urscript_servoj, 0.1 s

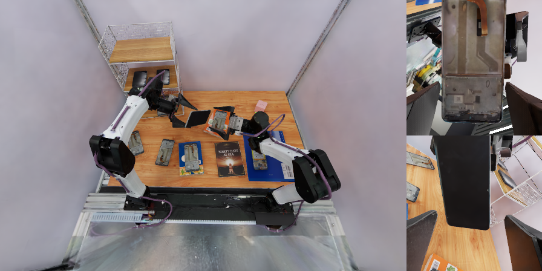R joints 24 86 43 53 -56 -32, 323 -24 280, 16 98 11, 73 -19 66, 83. L joints -11 101 98 -67 62 -56, 307 77 307, -2 -90 -44, 54 -38 75, 76. Camera -114 11 864, 51 2 -86, 2 -100 -1
servoj([0.4174, 1.4975, 0.7535, 0.9299, -0.9836, -0.5540]) # right
rq_move(2) # right
servoj([-0.1986, 1.7599, 1.7032, -1.1666, 1.0766, -0.9730]) # left
rq_move(25) # left

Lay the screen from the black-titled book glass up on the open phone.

servoj([0.4286, 1.5013, 0.7505, 0.9414, -0.9539, -0.5445]) # right
rq_move(0) # right
servoj([-0.2006, 1.7988, 1.7185, -1.1537, 1.1432, -0.9475]) # left
rq_move(68) # left
